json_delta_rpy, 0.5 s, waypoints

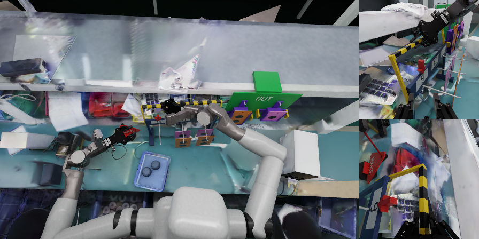R 523 135 353, 38 81 -45, 69 8 72, 17. L 396 289 317, 56 -82 -11, -83 -56 -1, 33. Camera 77 54 1222, 39 -1 -92, 2 -100 2

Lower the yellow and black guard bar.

{"right": {"position": {"x": -19.5, "y": -2.9, "z": 0.8}, "rotation": {"roll": 0.8, "pitch": -5.2, "yaw": -0.1}, "grip": 0.22}, "left": {"position": {"x": 0.0, "y": 0.0, "z": 0.2}, "grip": 0.48}}
